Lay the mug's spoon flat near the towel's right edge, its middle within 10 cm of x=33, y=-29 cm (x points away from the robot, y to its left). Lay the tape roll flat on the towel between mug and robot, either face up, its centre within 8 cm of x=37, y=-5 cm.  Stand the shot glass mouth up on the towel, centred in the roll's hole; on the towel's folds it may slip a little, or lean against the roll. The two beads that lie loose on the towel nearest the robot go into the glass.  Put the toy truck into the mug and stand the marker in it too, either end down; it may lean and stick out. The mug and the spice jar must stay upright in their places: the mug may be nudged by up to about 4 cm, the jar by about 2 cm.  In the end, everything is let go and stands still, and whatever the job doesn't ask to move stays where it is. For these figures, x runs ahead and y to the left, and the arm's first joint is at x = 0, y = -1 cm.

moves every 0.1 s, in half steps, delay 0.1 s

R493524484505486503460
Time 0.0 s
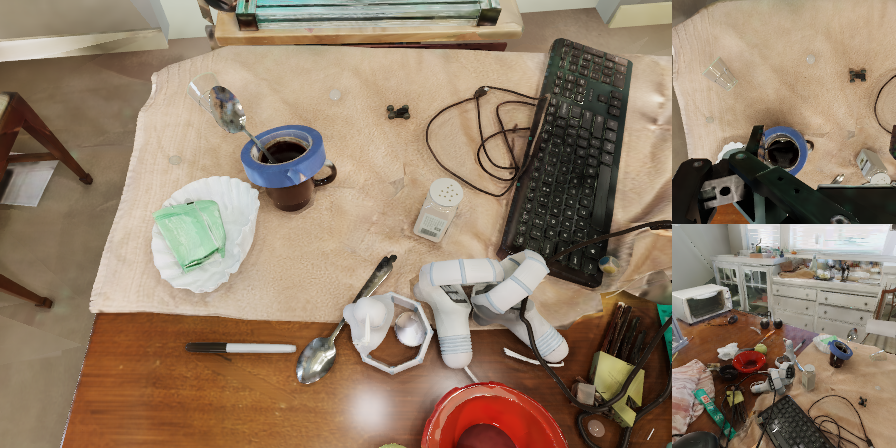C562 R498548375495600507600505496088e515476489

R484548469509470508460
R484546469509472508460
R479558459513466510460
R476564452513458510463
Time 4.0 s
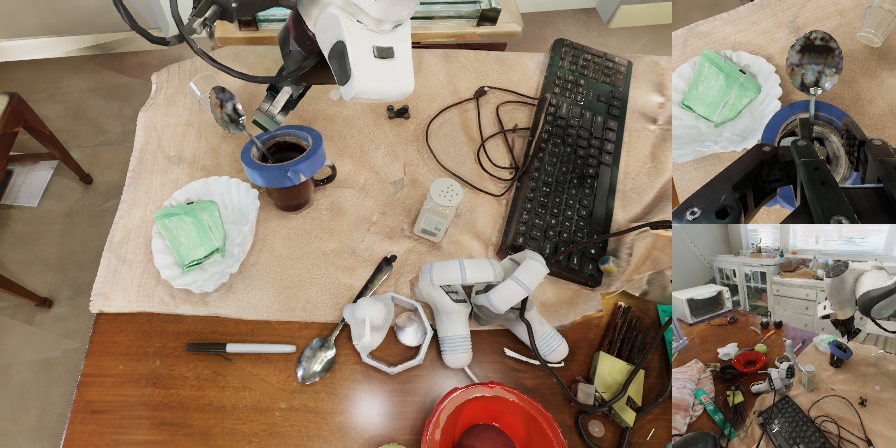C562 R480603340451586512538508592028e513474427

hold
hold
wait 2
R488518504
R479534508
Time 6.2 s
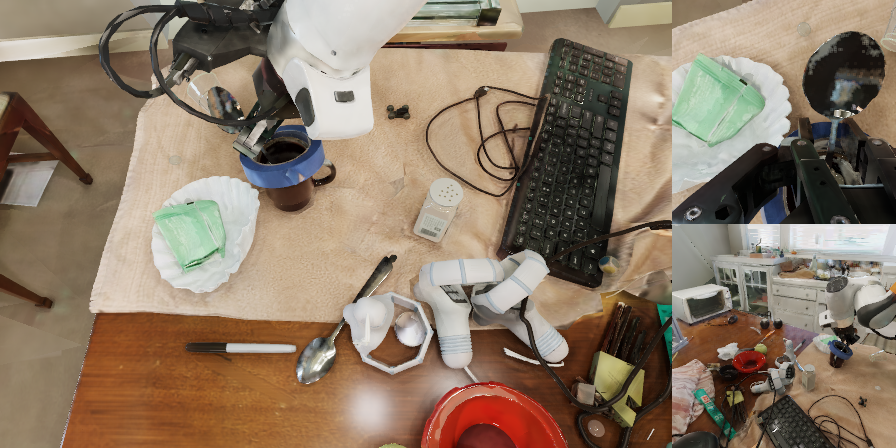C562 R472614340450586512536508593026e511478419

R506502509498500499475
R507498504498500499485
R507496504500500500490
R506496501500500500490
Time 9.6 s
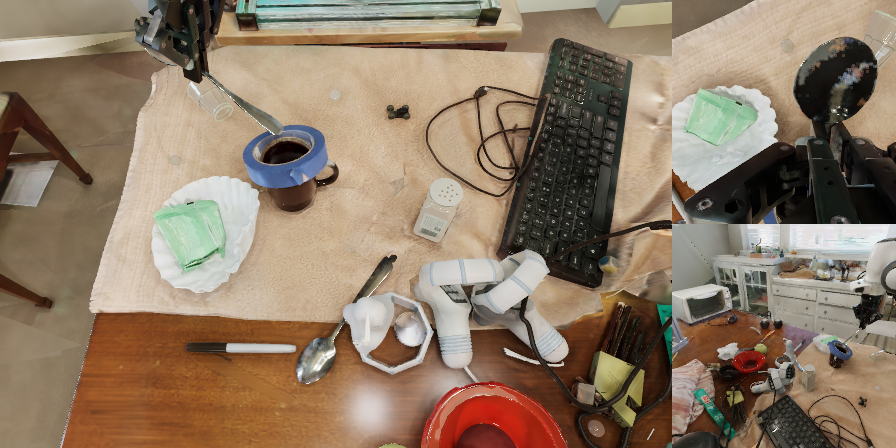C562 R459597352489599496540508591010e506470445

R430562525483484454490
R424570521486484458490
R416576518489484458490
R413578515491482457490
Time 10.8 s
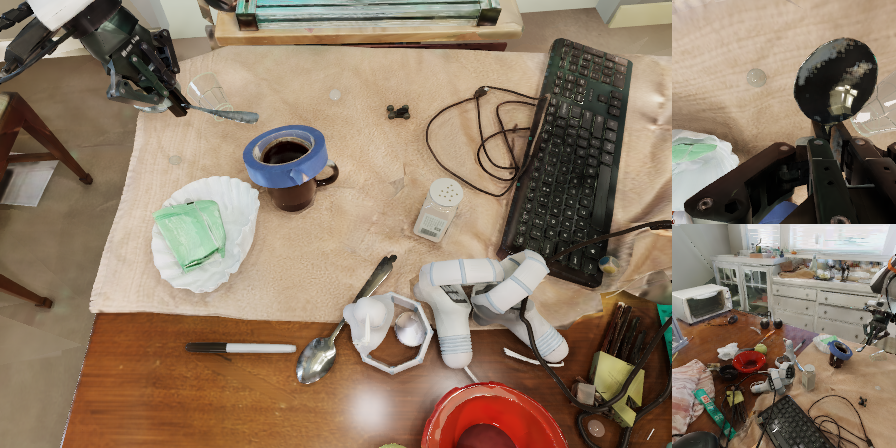C562 R446625362543589485529503596010e490483418

R484546488e469526481
R477542491
R475538494
R475538494
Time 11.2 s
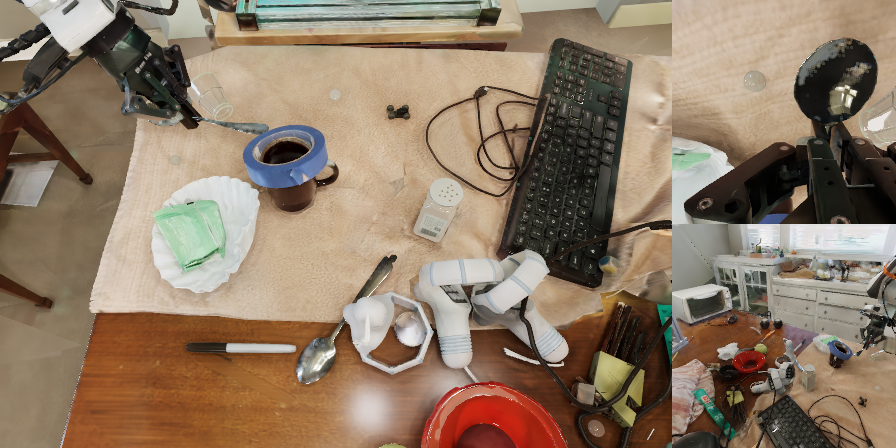C562 R448630360544589485528502596010e488485416

R477538491
R479540489
R477536491e470522488
R476530492496500502515e472518492
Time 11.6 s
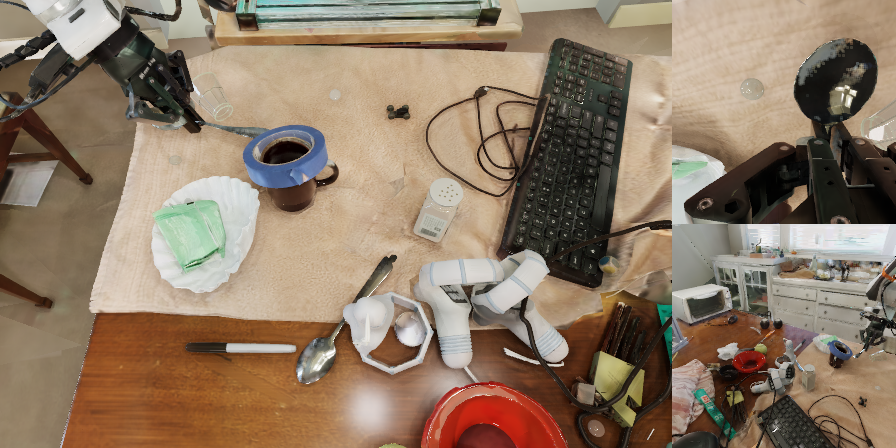C562 R449632360544589485528502596010e487486415

R475524494496500502515
R472520497498500503515
R473520495498500503514
R474520496
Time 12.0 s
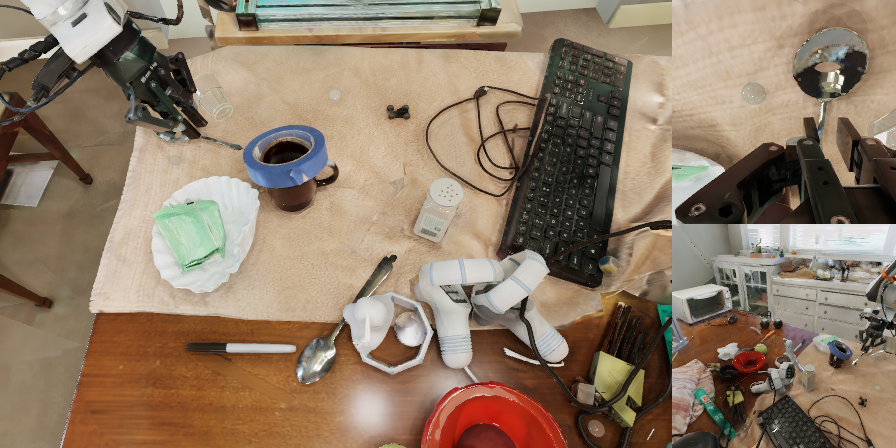C562 R448633360544588484529503596023e485486415

R480518497
R487516499
R494510499
R498504496
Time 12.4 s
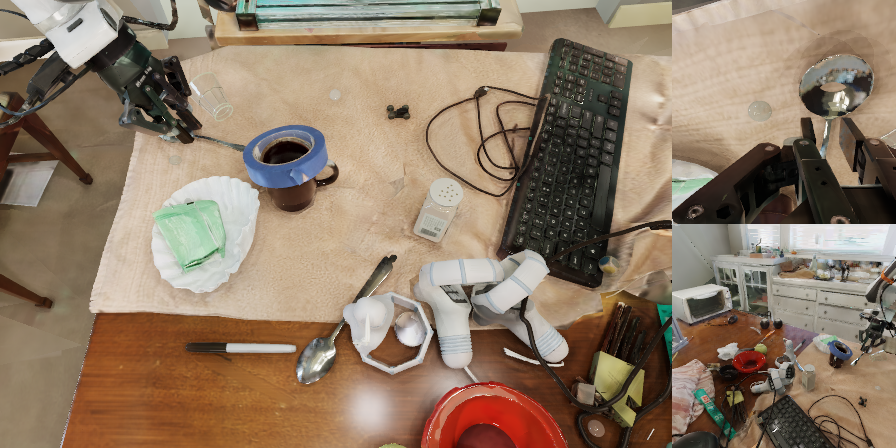C562 R446635360543589484528504596025e484488414

hold
hold
hold
hold
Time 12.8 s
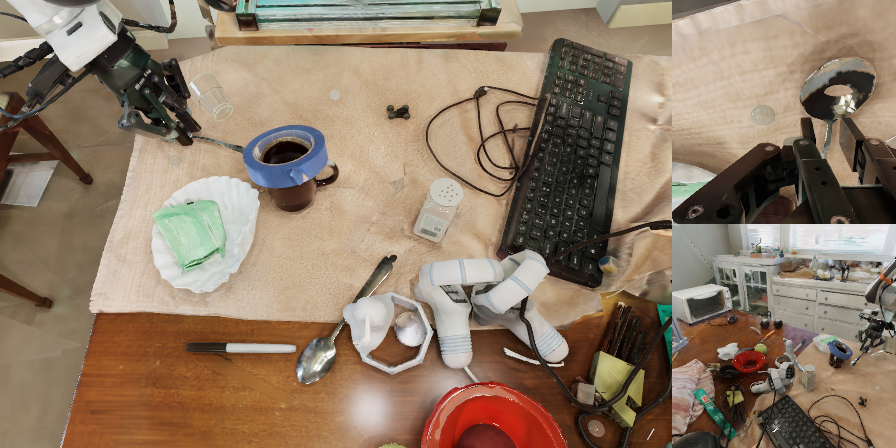C562 R445636359543589484528504596025e483488413

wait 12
R497454501499502502500
R493412500499504502500
R522390476499518506513
R560382457499530509513
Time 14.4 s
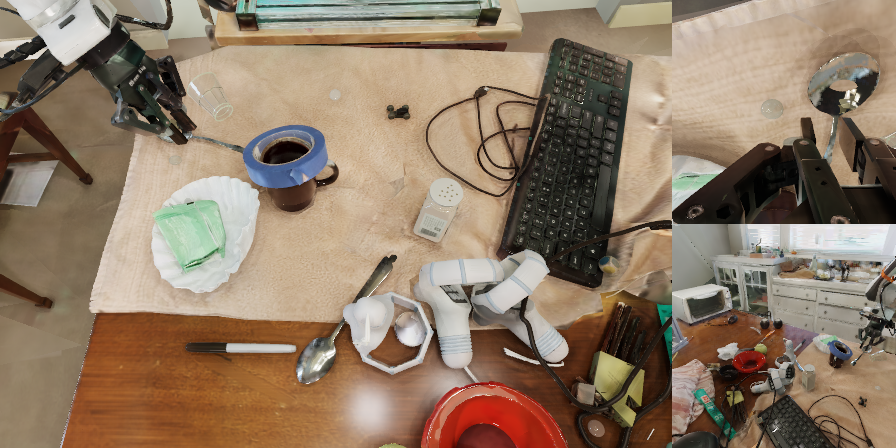C562 R444632357541589481530506595026e485486415

R587402450502534508510
R599424451503534511500
R597444454501534510500
R568464474500526507500
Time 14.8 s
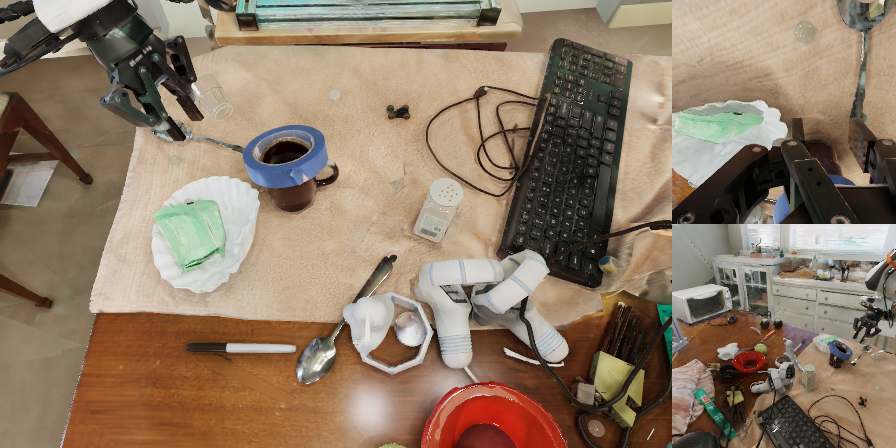C562 R453618348533591475544509590038e494479423

R562466475501526506500
R558464470500528507500
R562460461499530506500
R558464468499524506500
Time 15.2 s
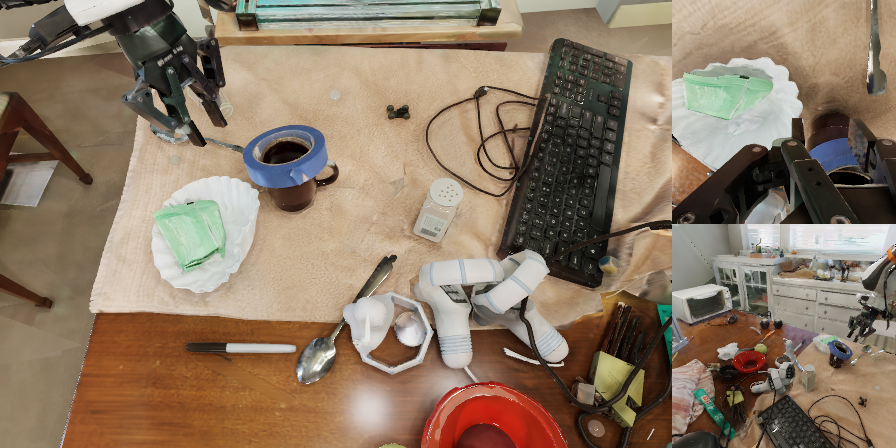C562 R461614342526592471554511584038e500476427

R555466473498522503500
R544470478498520503500
R538472481498520503500
R536476484500518504500
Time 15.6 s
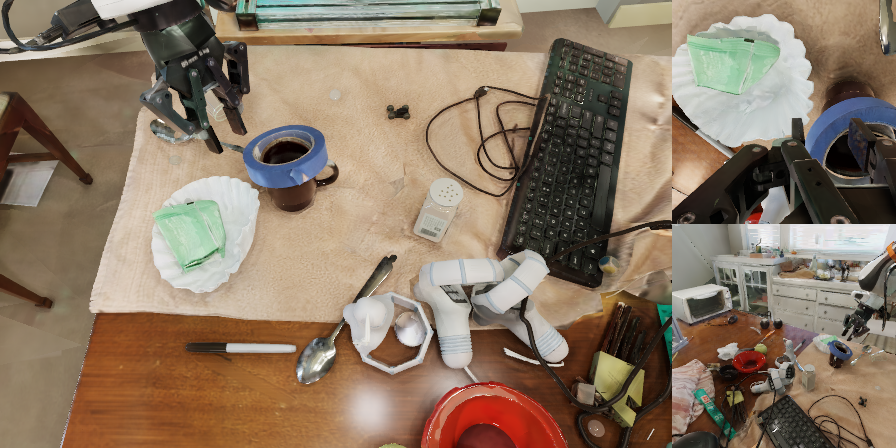C562 R468610336521592468561513578038e503474430

R532478487501514503500
R530482490501512503500
R523482493501510503500
R522484495501508503500
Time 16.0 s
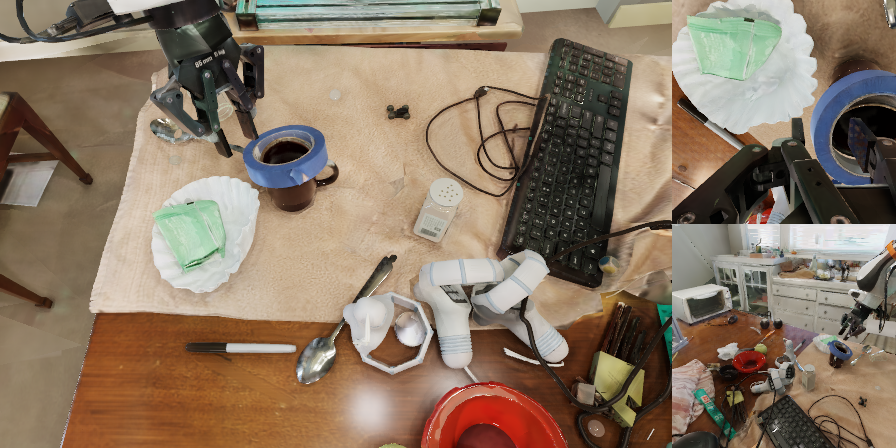C562 R472608333517592466566515574038e505473431

R521484497501508503500
R521484497501508503500
R517486499502506504500
R513490501
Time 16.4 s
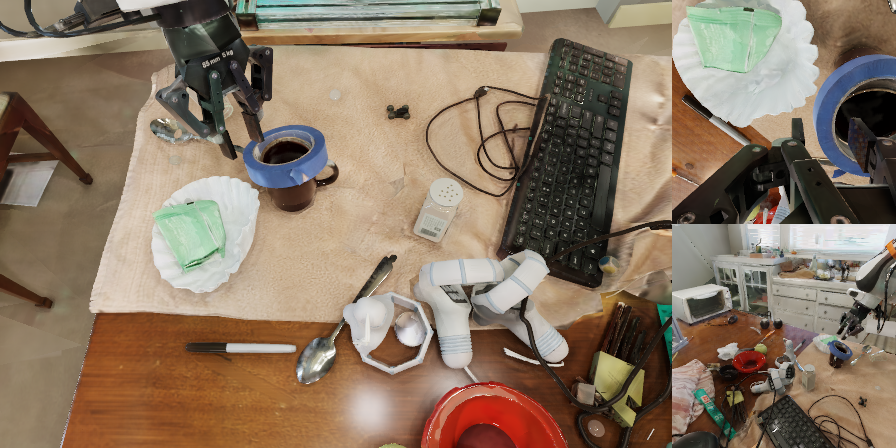C562 R474607332516592465569516571038e506473431

R510492504
R507492507
R507492507
R507492507
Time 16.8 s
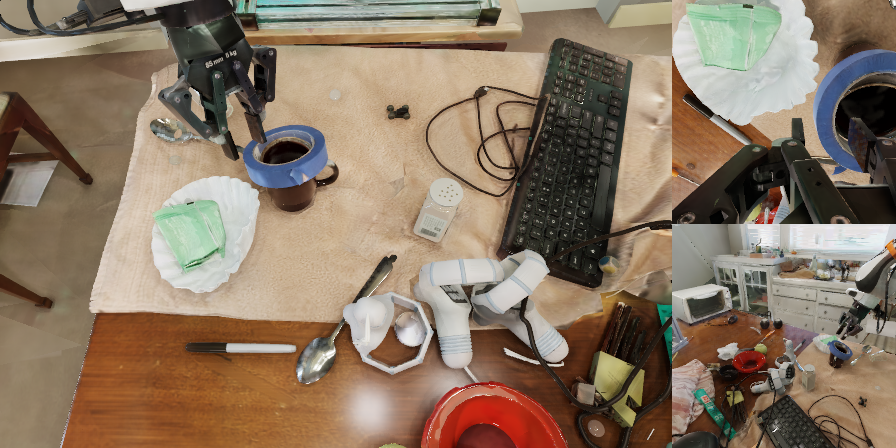C562 R474607331515593465569516571038e506473432

R507492504
R507494504
R503496502
hold
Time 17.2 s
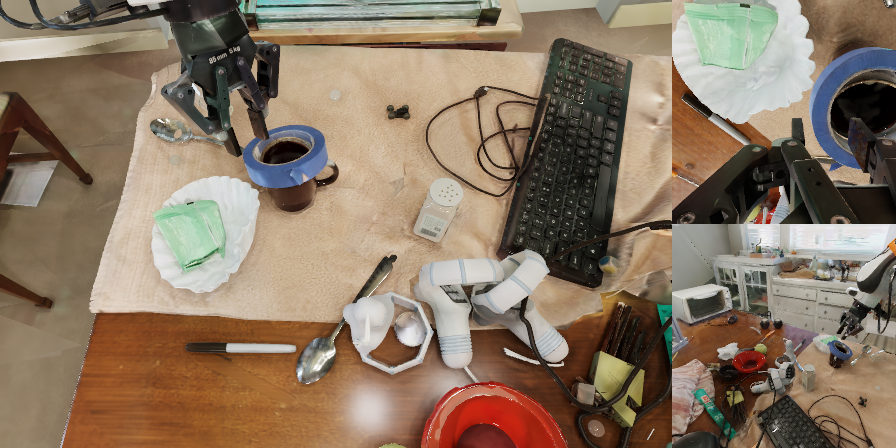C562 R475606332514593466569516570038e507472433

hold
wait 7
R500520493
R503534488
R505544484501500498500
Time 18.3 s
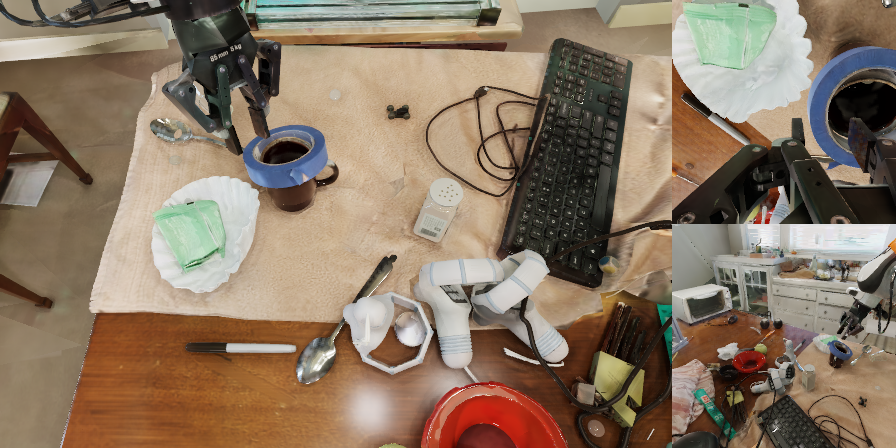C562 R475606332514593466569516570038e507472433

R505548480
R505544477
R502536473
R502530471
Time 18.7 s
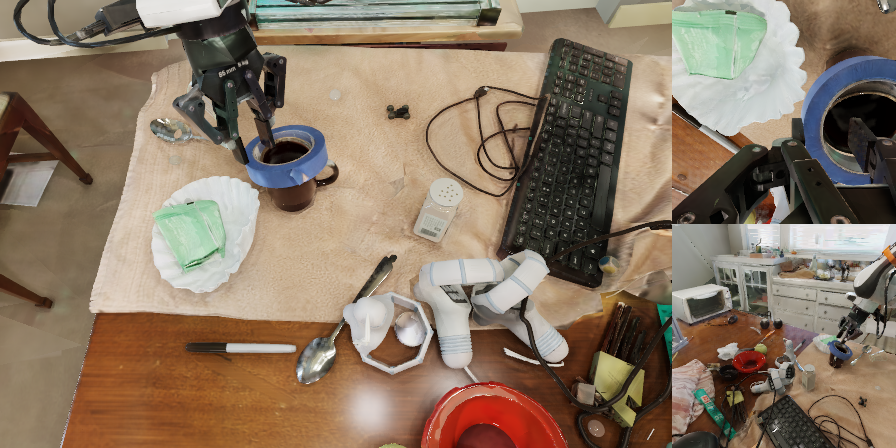C562 R476611332514593467570514570038e506474429

R501524472
R501524472
R501524472
R501522475
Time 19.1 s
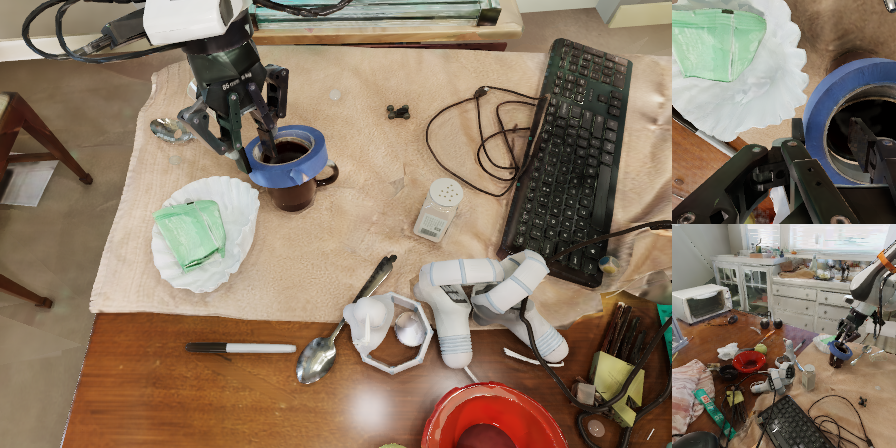C562 R477614331514593467570514570038e506475426

R500518477
R499512478
R498508480
R498506480
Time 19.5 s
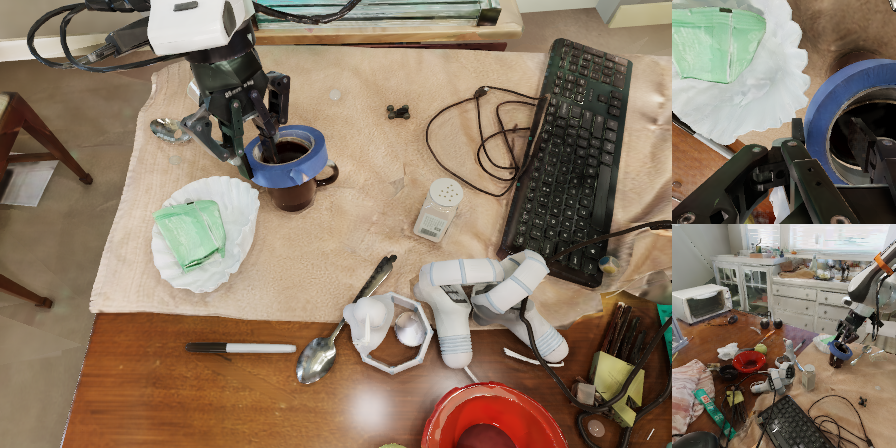C562 R477616330514593467570514570038e506476424

R499506483497498498462
R498508485498498499462
R499508490499498497465
R499506494501498498475
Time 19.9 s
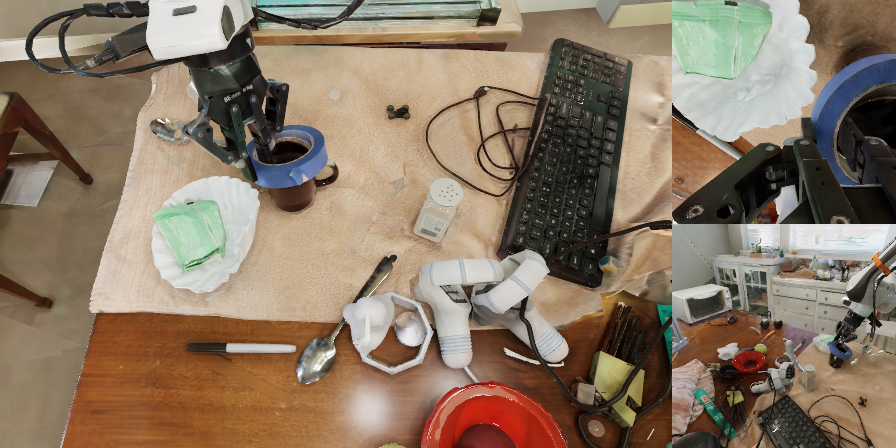C562 R477616329514593466569515570021e506476423

R500506500501500498482
R502506501501500498483
R502506501501500498483
R502506501
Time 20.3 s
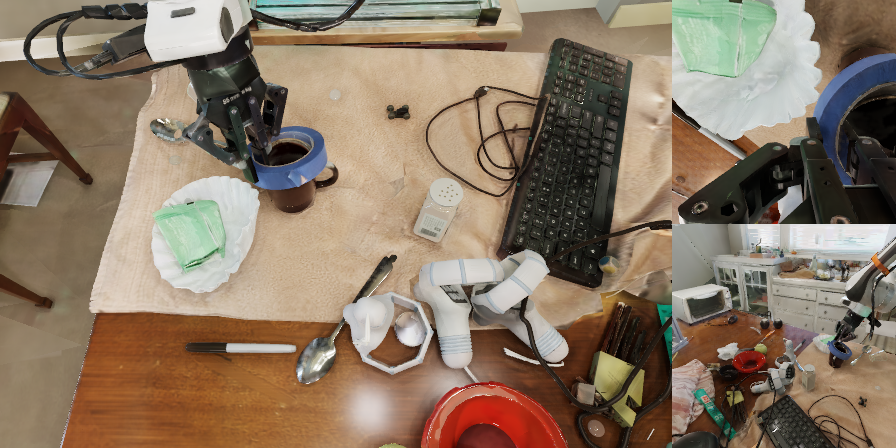C562 R477616328514593466569515570017e505477422

R502506501
R502506501
R502506501
R502506501
R502506501
R502506501
R502506501
R502506501
R502506501
R502506501
R502506501
R502506501
R502506501
R502506501
R502506501
R502506501
R499478506
R497450512
R511436532507506500490
R524422552512516500490
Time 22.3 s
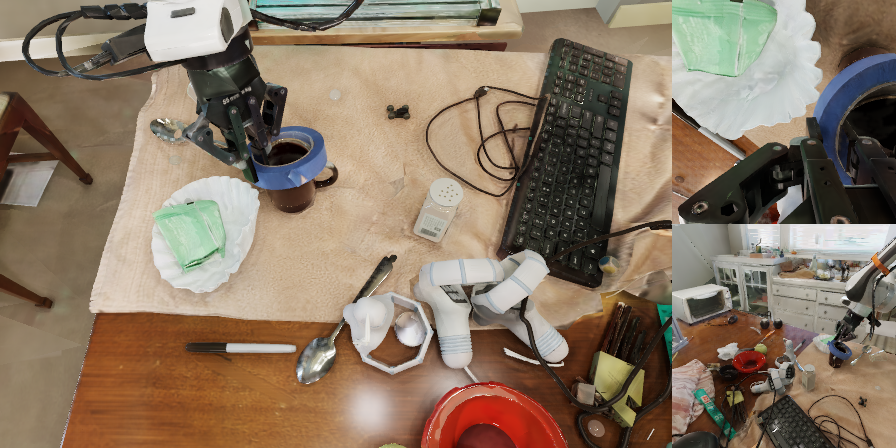C562 R476616328514593466569515571017e506476423

R546432578516524501490
R567450598519530500490
R570468600517528499490
R572482604518530502490
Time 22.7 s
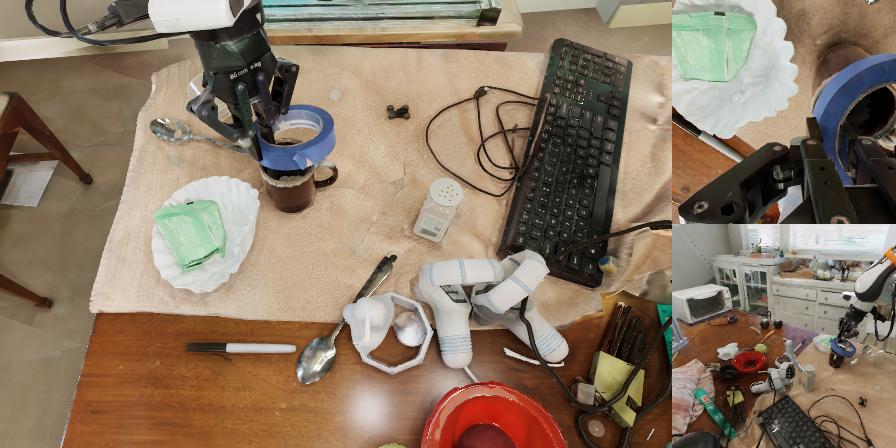C562 R480610333509596473576511564017e507473431

R572488604520532503490
R564488591517528503490
R560502589518532504490
R553516589523536505490
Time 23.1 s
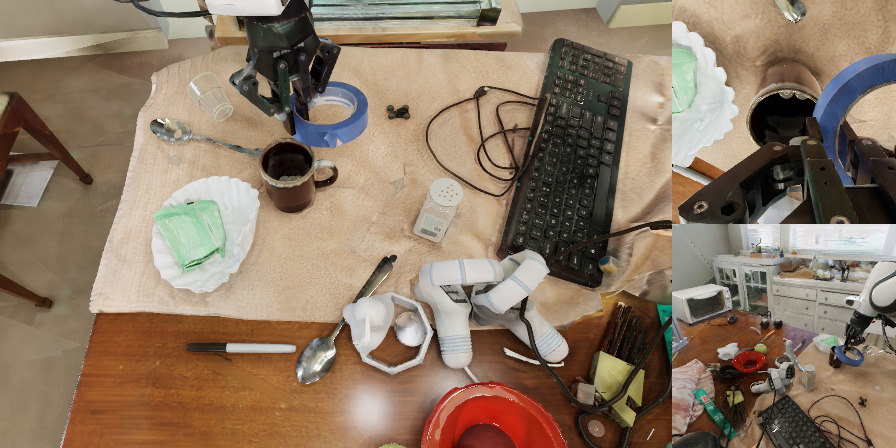C562 R490611344505598481584506554017e510471438

R535512573518530504490
R521530560517530506490
R510544549517528506490
R505556541517528506490
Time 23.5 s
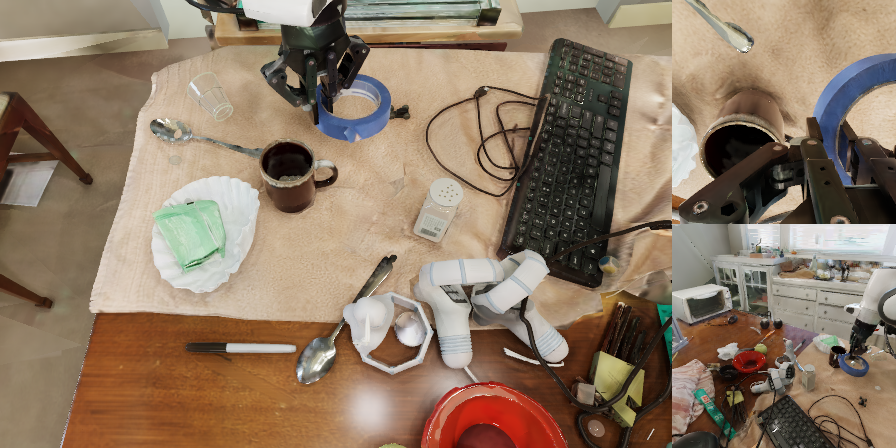C562 R496616351502599489591502542017e511471439

R502562532516522505490
R499556521511516505490
R495546509506510506490
R493534503501508506490
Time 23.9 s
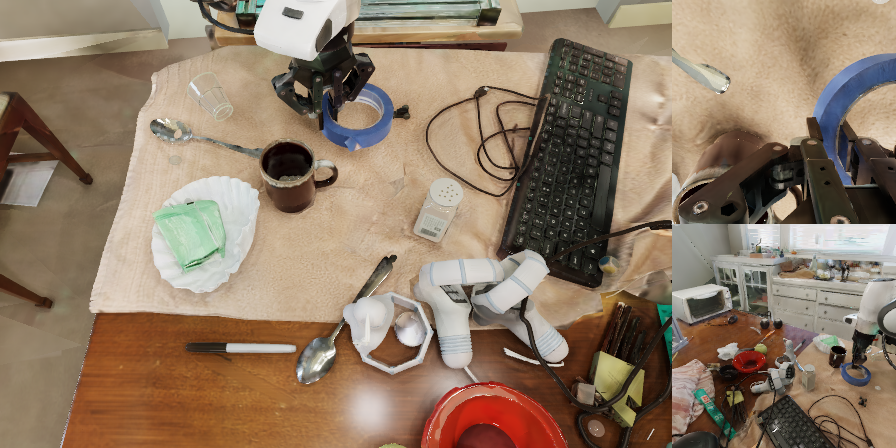C562 R498625356501600497594500534017e510473432

R493526500500506504490
R494518501500506504490
R493514500500506504490
R493512503500504504490
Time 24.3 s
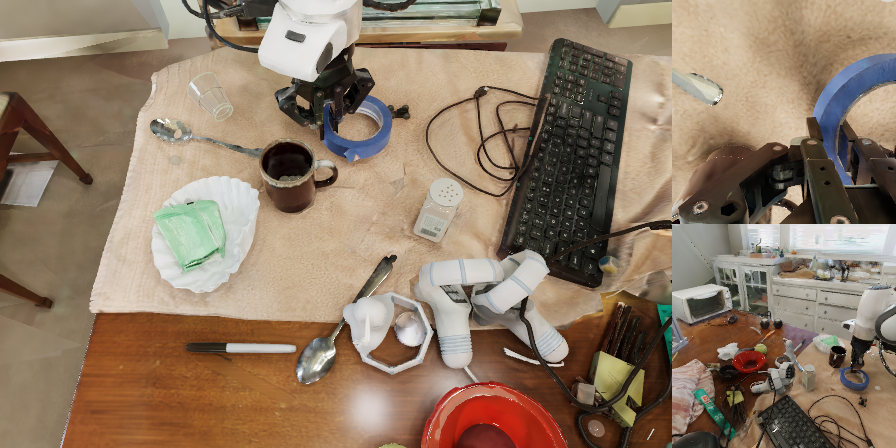C562 R498630356500600499595500532017e508475426

R493512503500504504490
R493510503
R492504502
R492498502
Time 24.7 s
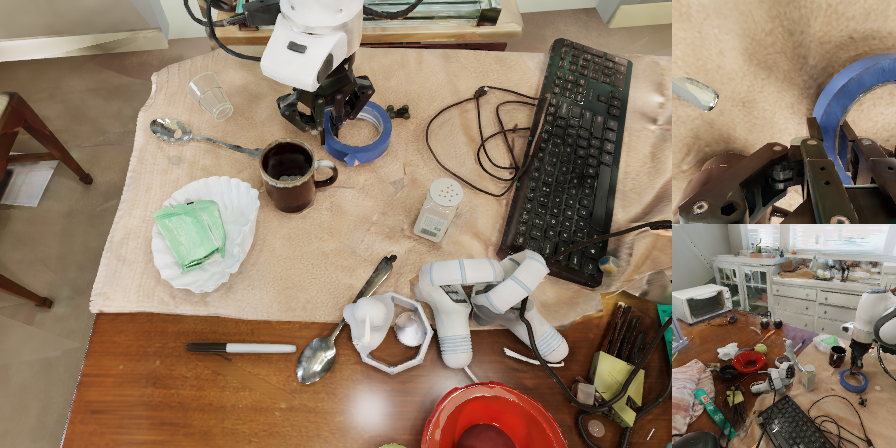C562 R498633356500600499595500531017e508476423

R492498502
R492498502
R492498502
R492498502
R492498502
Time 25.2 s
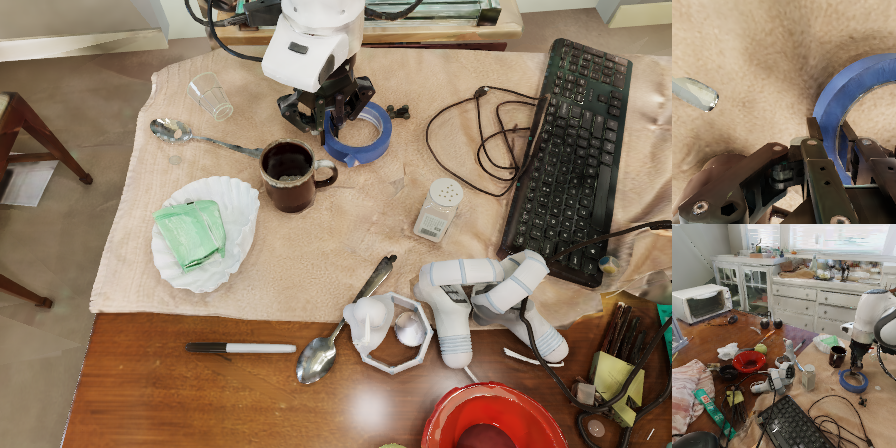C562 R498633356499600500595501531017e508476423

R492498502
R492498502
R492498502
R493498503
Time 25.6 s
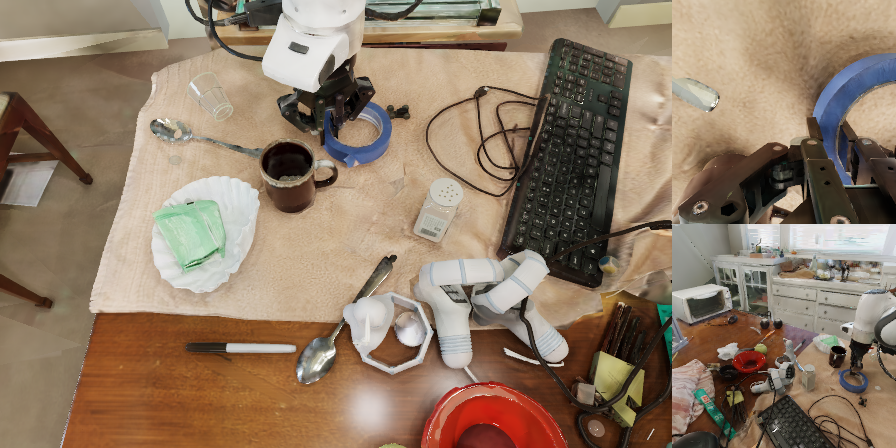C562 R498633356499600499595501530017e508476423

R493498503
R493498503
R493496503499502502517
R495496504499502502517
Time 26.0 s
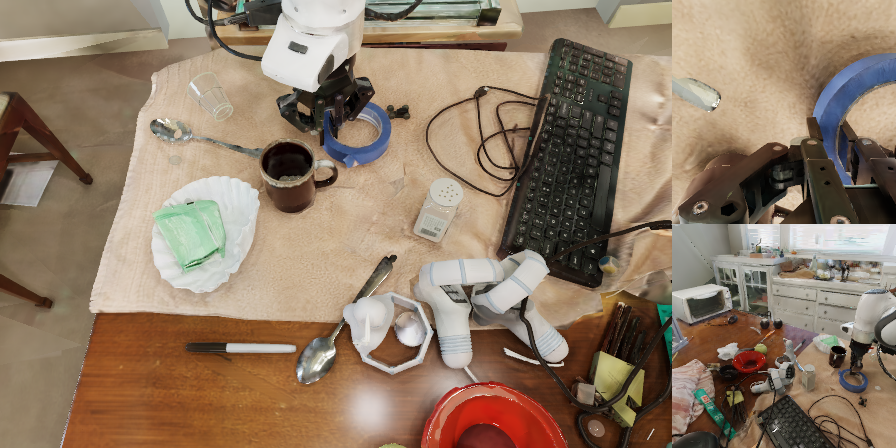C562 R498633356499600499595501530017e508476423

R495496504499500502517
R499496506500500500509
R497450512499500497500
R491404515497500493500
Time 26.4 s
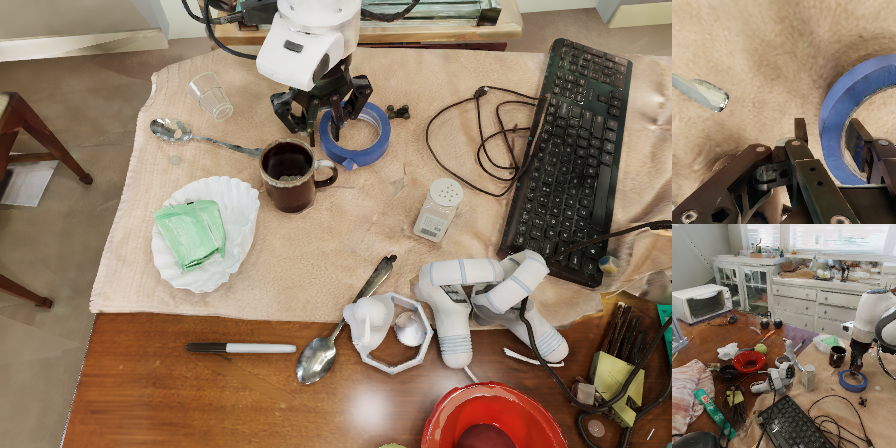C562 R496633355498600498596502529034e507475424

R468396532495500485500
R450400551490498478500
R438418565489498472500
R455446561491496476500
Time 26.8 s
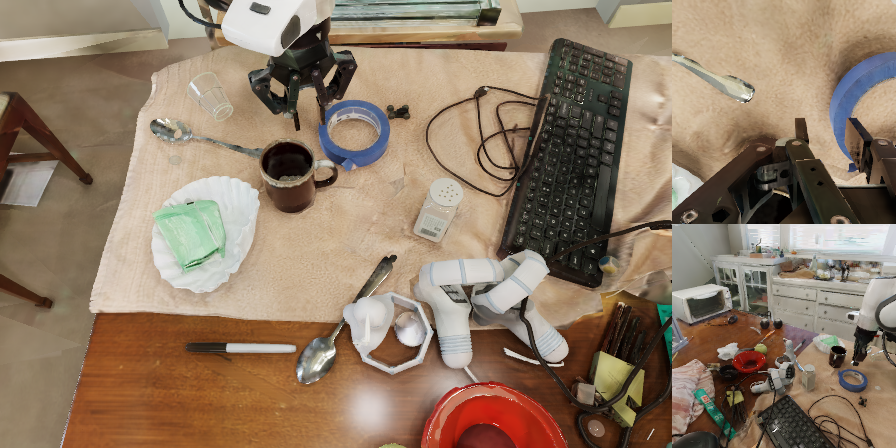C562 R490622356504600495596498527033e508472434

R456464560490496475500
R458474556489496472500
R450480558487496468500
R462480547489496472500
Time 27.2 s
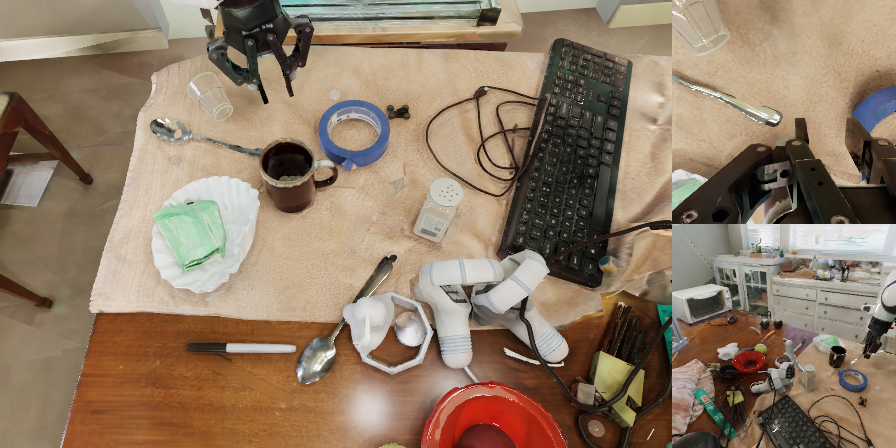C562 R479618364514599490596489527033e507470442

R459480543486496473500
R457478535486494470500
R448478534482496468500
R455478524483496471500
